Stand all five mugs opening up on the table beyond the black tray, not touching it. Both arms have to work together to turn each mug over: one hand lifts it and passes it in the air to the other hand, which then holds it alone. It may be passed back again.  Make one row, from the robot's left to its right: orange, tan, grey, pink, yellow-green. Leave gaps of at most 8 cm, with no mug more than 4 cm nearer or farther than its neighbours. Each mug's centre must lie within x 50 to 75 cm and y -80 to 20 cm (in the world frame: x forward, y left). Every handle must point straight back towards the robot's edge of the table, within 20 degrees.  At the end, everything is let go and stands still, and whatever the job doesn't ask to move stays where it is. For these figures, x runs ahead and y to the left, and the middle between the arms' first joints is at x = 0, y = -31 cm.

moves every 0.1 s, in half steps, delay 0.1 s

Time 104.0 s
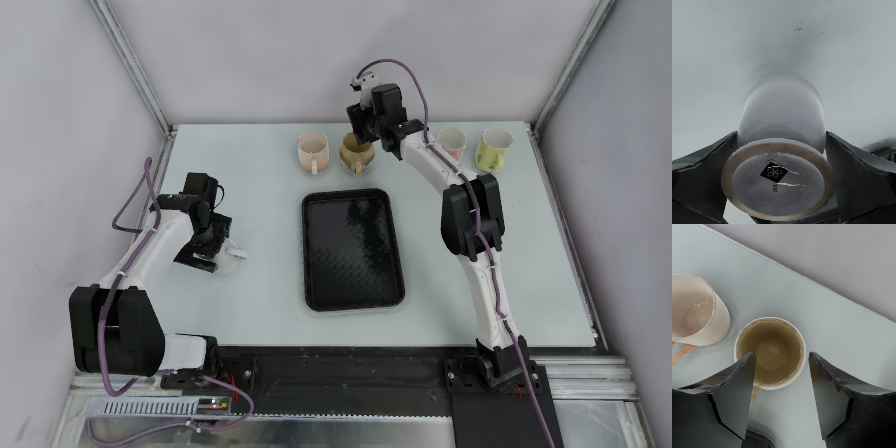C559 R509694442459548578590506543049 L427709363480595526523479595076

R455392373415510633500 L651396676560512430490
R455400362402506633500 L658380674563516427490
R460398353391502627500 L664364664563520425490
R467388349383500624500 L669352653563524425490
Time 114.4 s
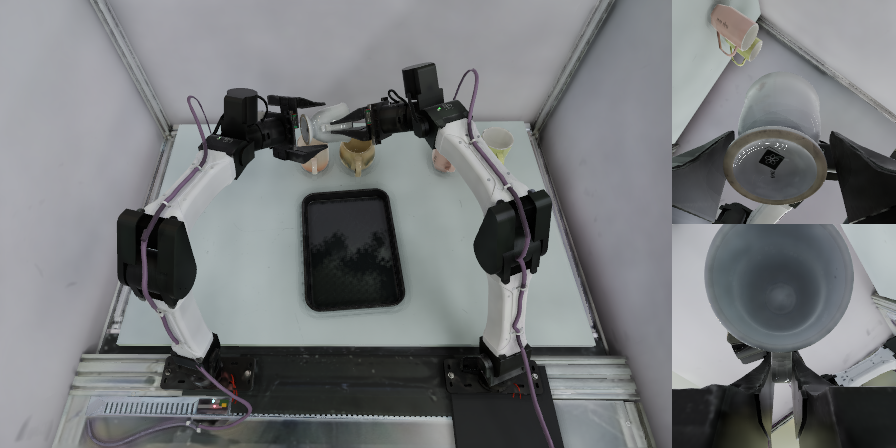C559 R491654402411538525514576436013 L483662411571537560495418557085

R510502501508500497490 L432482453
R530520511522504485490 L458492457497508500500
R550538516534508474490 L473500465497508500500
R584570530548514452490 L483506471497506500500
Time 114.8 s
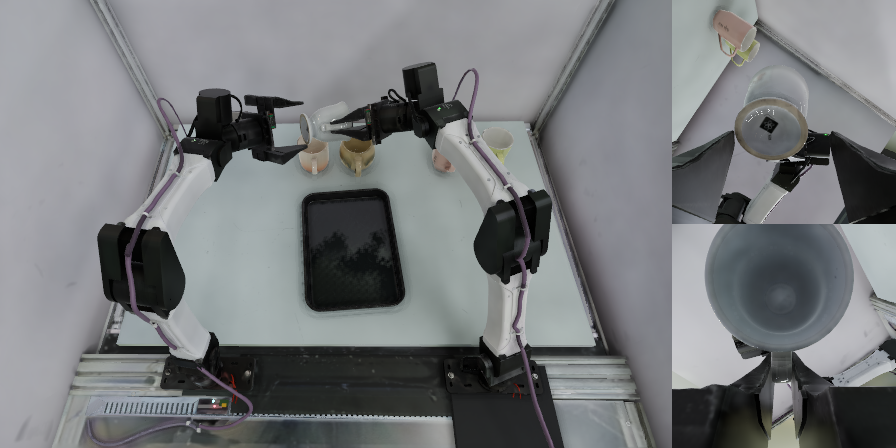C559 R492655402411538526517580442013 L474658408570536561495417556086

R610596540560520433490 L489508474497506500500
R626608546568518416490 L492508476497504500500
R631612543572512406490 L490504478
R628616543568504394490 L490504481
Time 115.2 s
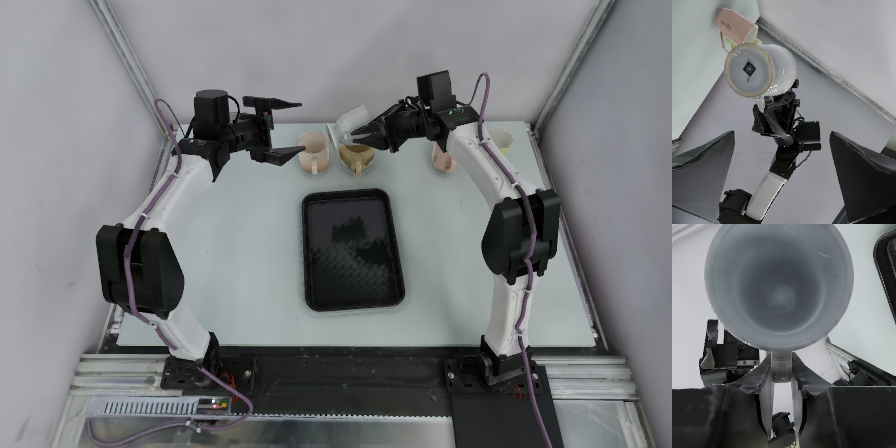C559 R507671409428553544538584461013 L474659408571537560495417556086

R628624546561500388490 L490504481
R626628554555494382490 L492500482
R626632563547492379490 L495500488
R623638570539490376490 L498502493
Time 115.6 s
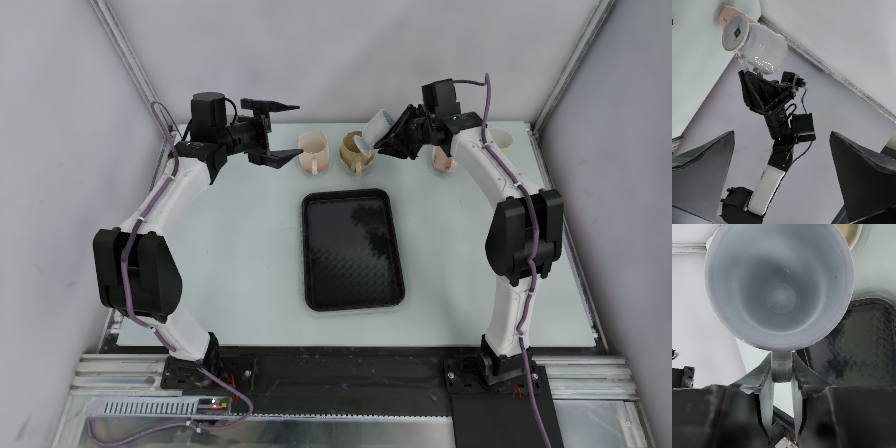C559 R521686416455567559575564485013 L473658405571537560496417556086

R617650579532488375490 L501506499
R606640574522490386490 L501508501
R590612565519490398490 L500506503
R563560549517492424490 L500504503
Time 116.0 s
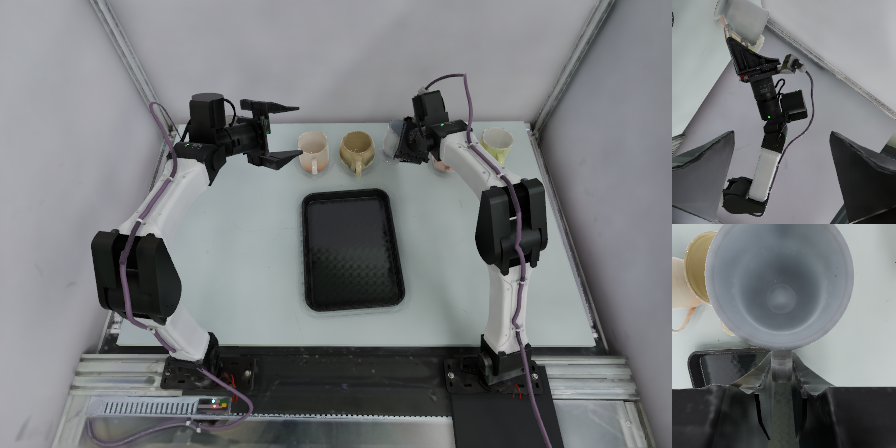C559 R535710424485577562597522497013 L473659405572537559496417556086

R548516543520494445490 L500504503
R533486535519500464490 L500504503
R526476531519502476490 L500504503
R521480524515506481490 L500504503
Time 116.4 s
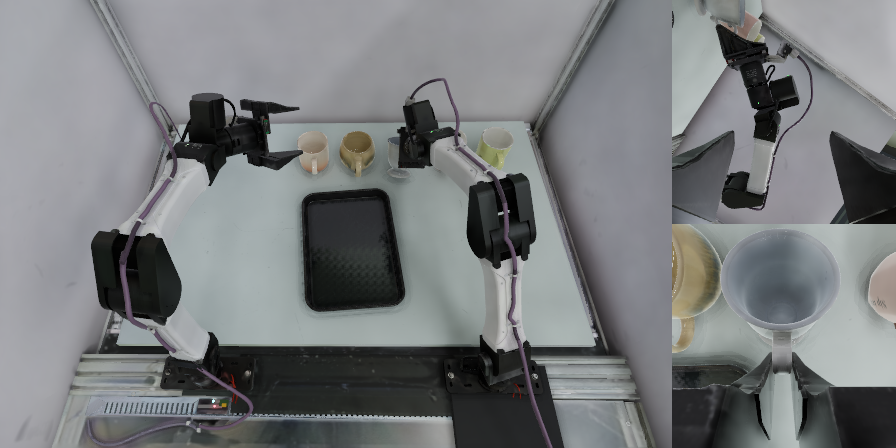C559 R538714427493576565600506503013 L473659405572537559496417556086

R518486519511506485490 L500502503
R518488513508506485490 L500504503
R518490513508506485490 L500502503
R516492512506506487490 L500504503
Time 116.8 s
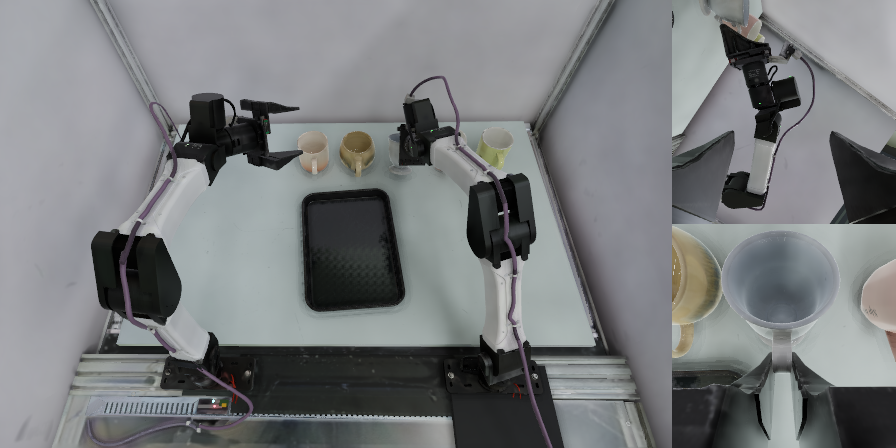C559 R539713428495574567600503504013 L473659405572537559496417556086

R515496508505506491490 L500502503
R510500504503506494490 L500502503
R507504501 L500502503
R506504500 L500502503
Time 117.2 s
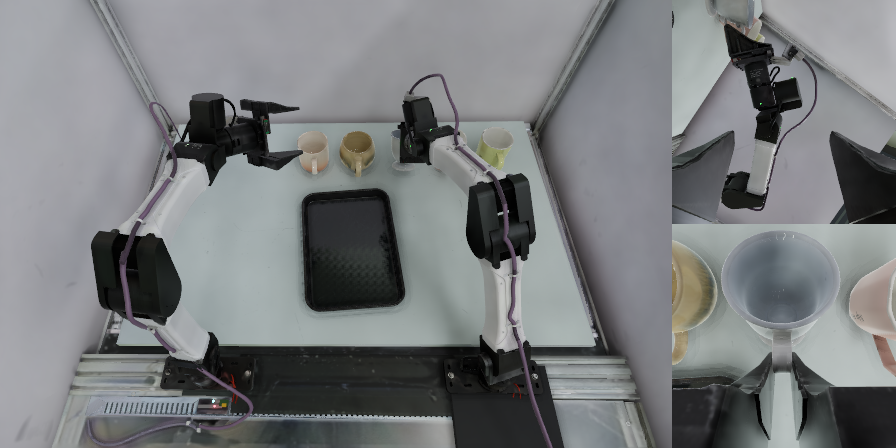C559 R541711430500573569600499501013 L473659405572537559496417556086

R501506499
R499506499
R497504497
hold
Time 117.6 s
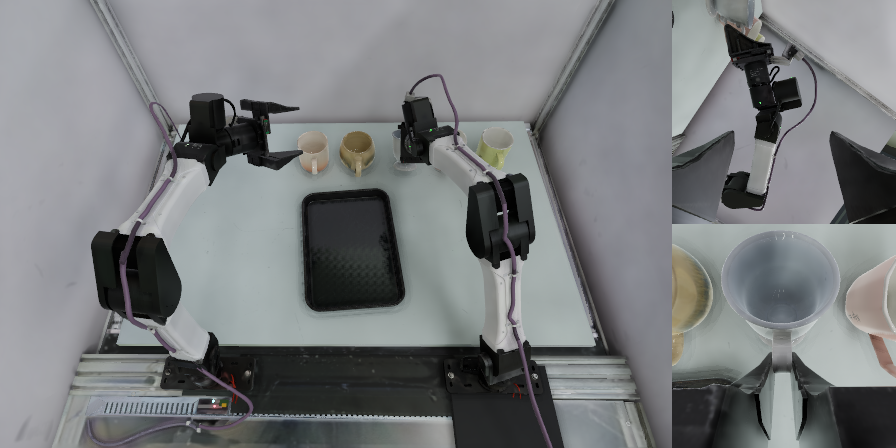C559 R541712430500573569600498501013 L473659405572537559496418556086

hold
hold
hold
hold
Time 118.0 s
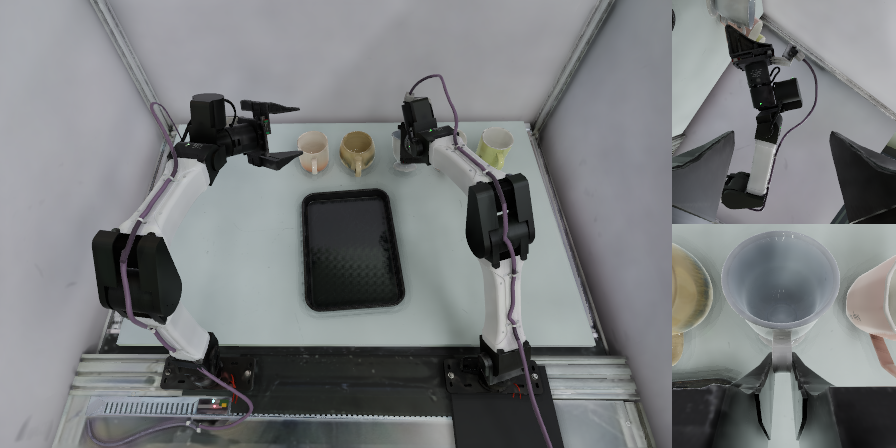C559 R541712430500573569600498501013 L473659405572537559496418557086

hold
R499504499
R499508499
R500520500
R500532500
R500550497
R503566494
R502572491493500499490
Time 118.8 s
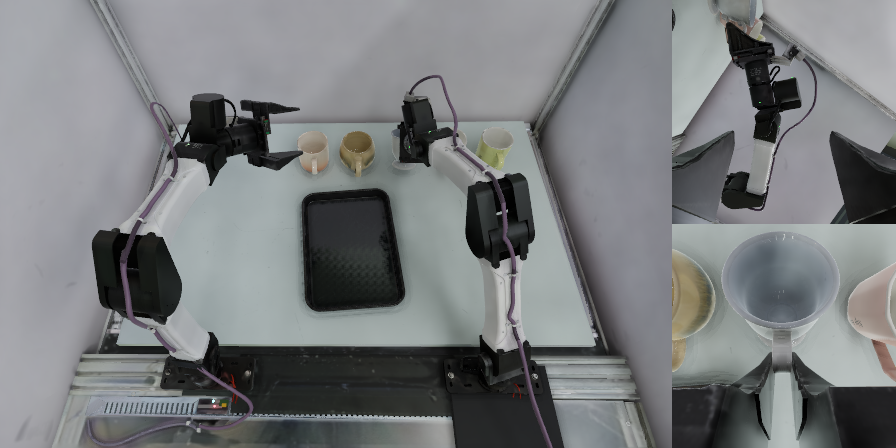C559 R541714431500571570600499501013 L473659405572537559496418557086

R502568491
R502560489493500499490
R505564483491500498490
R507564477489500498490
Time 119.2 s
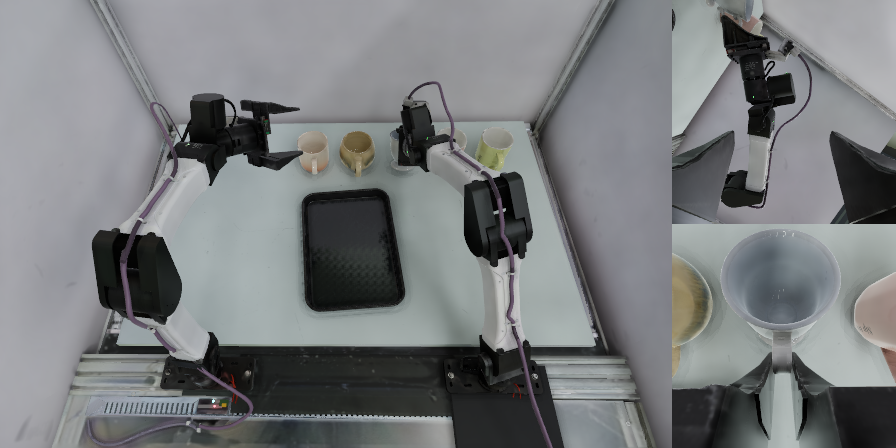C559 R540716433499568573600500501013 L473659405572537559496418557086

R507564474487500496490
R508562473484500497490
R508560470483500495490
R510560468481500494534
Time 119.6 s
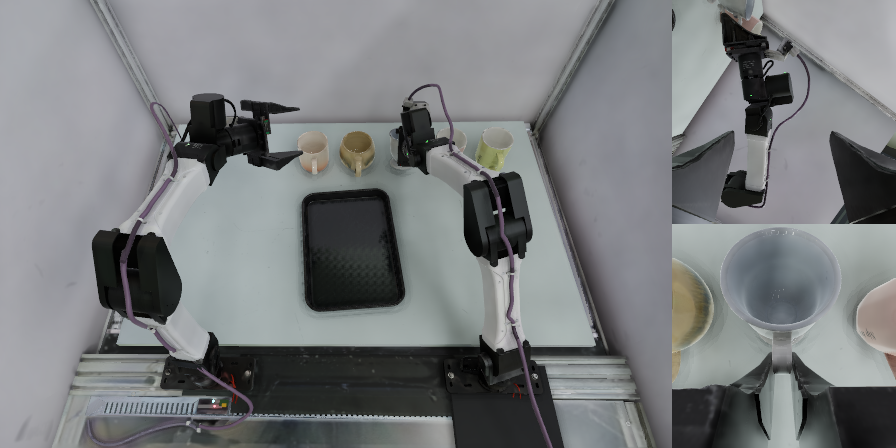C559 R540717434499567574600501501013 L473659405572537559496418557086

R510560468481500494534
R510560468481500494530
R508556470483500495500
R509540475487500496500
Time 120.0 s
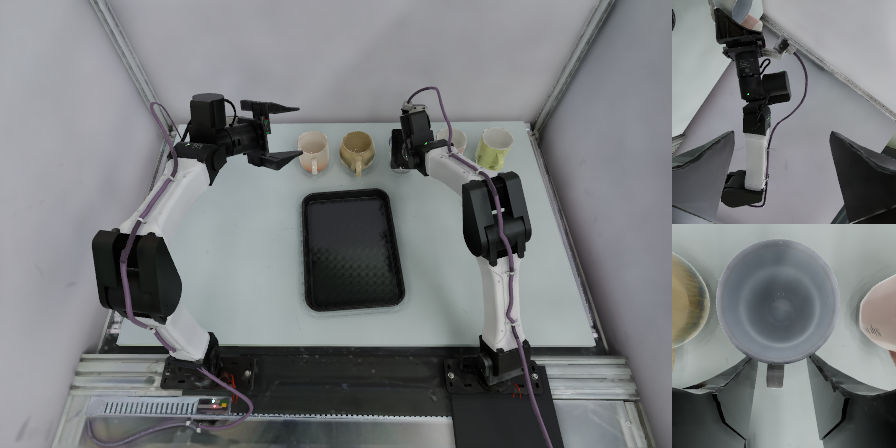C559 R540720432499569573600500501046 L473659405572537559496418557086

R506522484491500498500
R505504491
R504496493
R502492491
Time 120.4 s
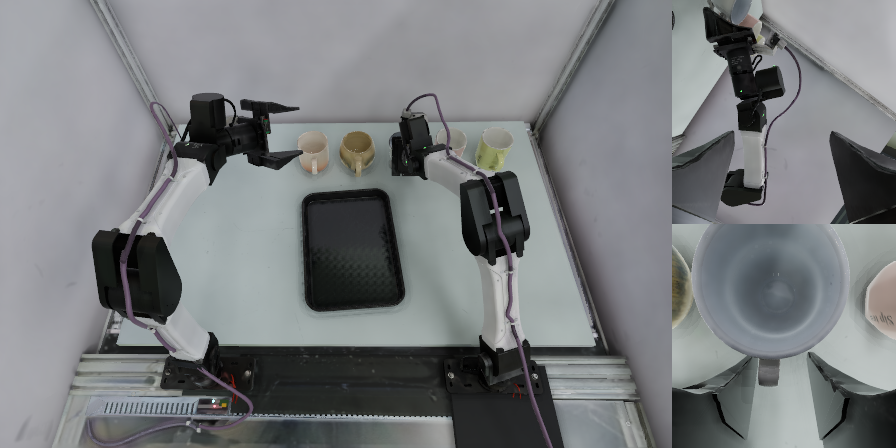C559 R541725430500572569600499501046 L473659405572537559496418557086

R502478483
R501464474
R501440460
R499406453
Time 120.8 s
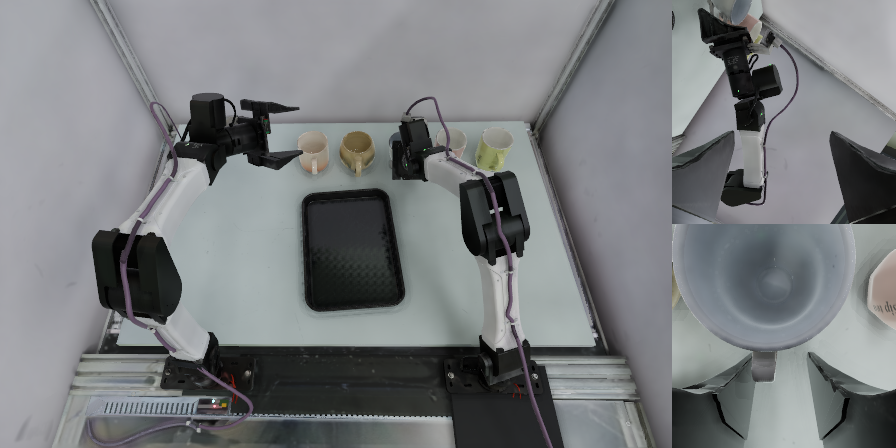C559 R542728426501576565600497501046 L473659405572537559496418557086

R503374449510500504500
R507358447513500504500
R517374448512502505540
R523398448507502504540
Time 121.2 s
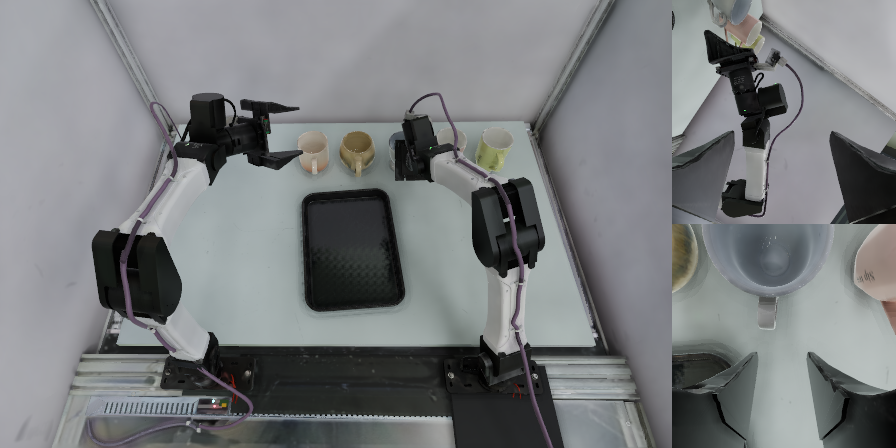C559 R542713419500574568600498502056 L473659405572537559496418557086

R521432459503502503530
R518454468
R515468481
R511472485
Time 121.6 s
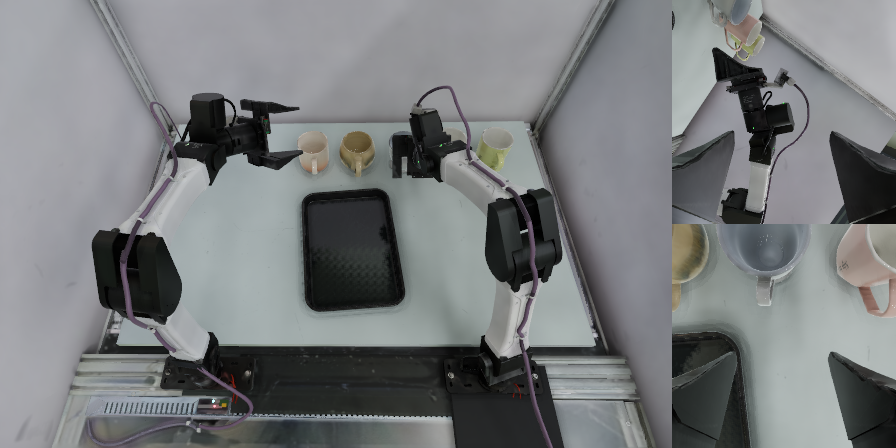C559 R544708414500574567600498502085 L473659405572537559496418557086

R507468493
R504464496506500503500
R504462498509500502500
R504462498509500502500
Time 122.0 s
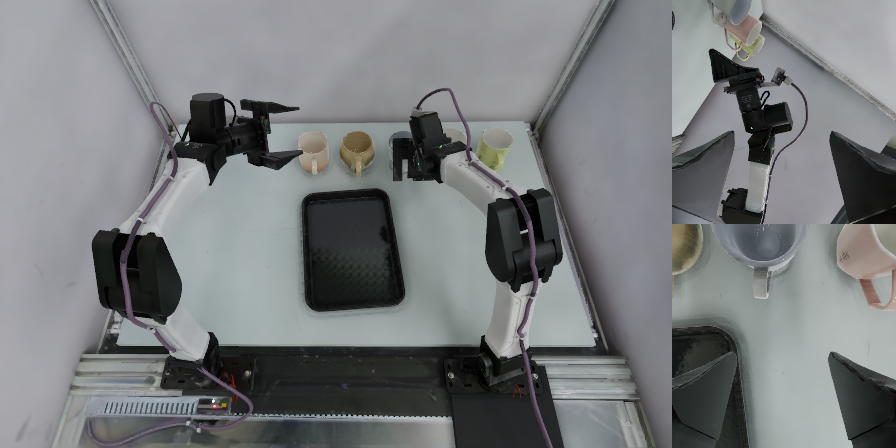C559 R544709413501575566600497502085 L473659405572537559496418557086

R504464498509500502500
R501472501506500503500
R503488503
R503504503
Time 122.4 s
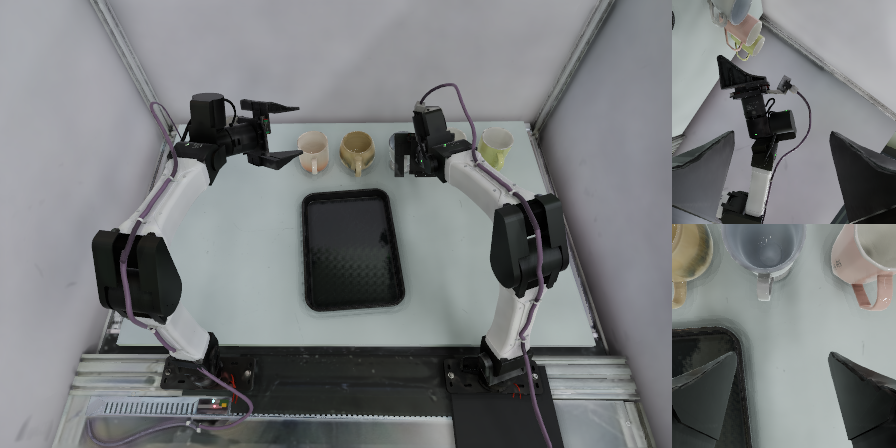C559 R544703413500572569600499502085 L473659405572537559496418557086

R501510501
R501508501
R499508501
R499508501
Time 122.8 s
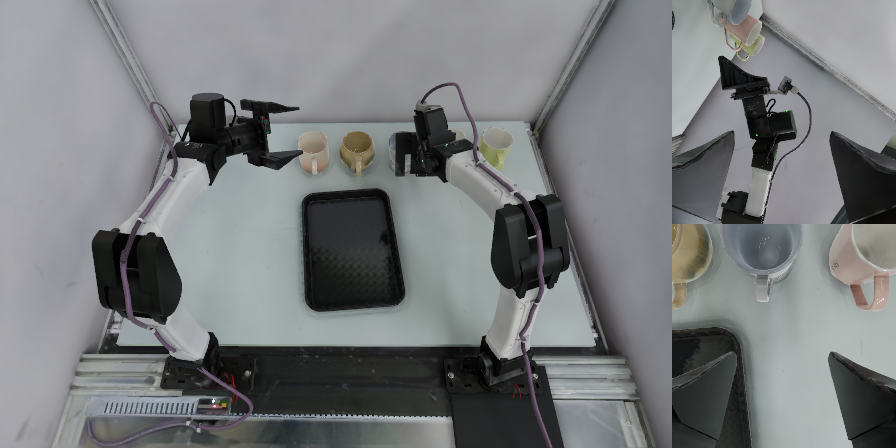C559 R544703413500572569600499502085 L473659405572537559496418557086

R499508501
R499508501
R499508501
R496508502
R497506500
R499506501
R499504501
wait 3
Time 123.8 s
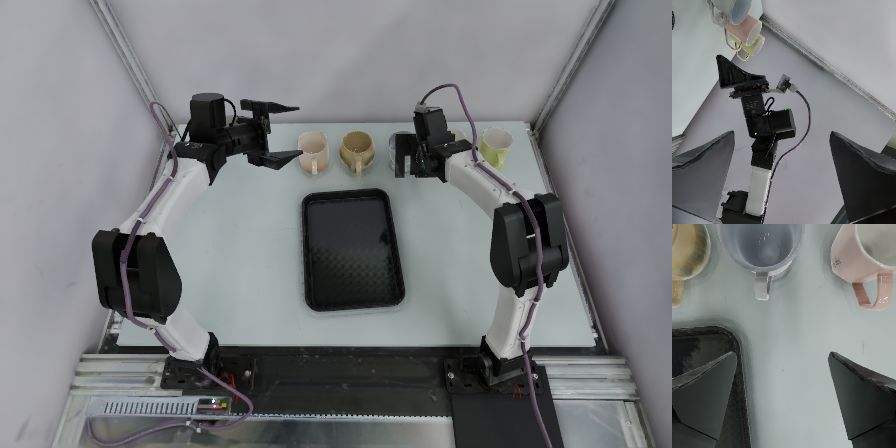C559 R544704413500573569600499502085 L473659405572537559496418557086

R499496501
R499496501
R499496501
hold
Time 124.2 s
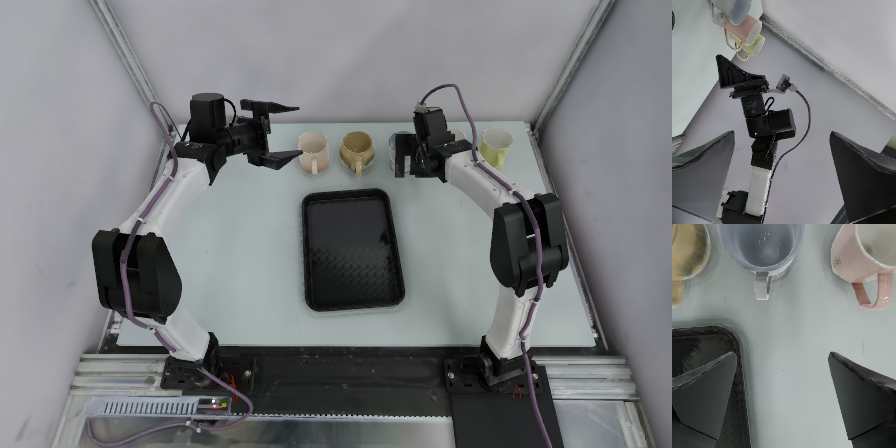C559 R544704413500573569600499502085 L473659405572537559496418557086

R499496501
hold
hold
hold
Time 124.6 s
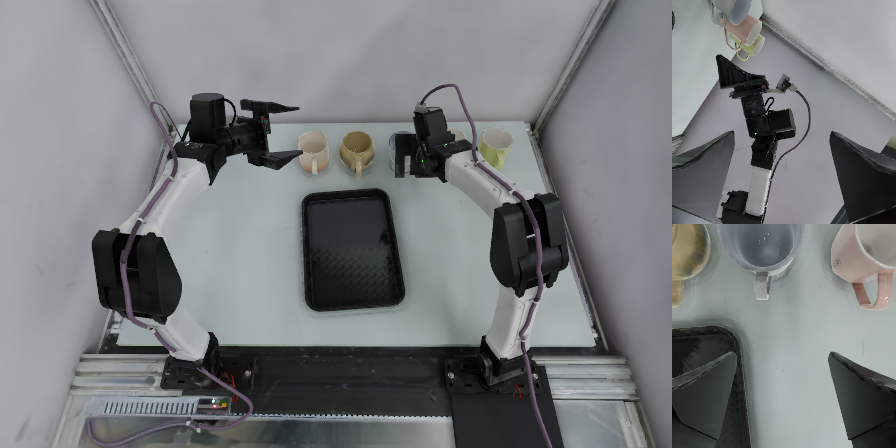C559 R544704413500573569600499502085 L473659405572537559496418557086

hold
hold
hold
hold
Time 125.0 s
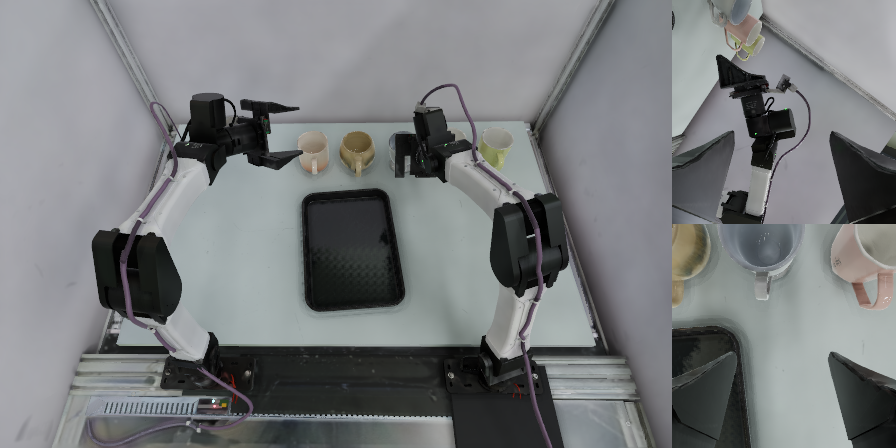C559 R544704413500573569600499502085 L473659405572537559496418557086

done
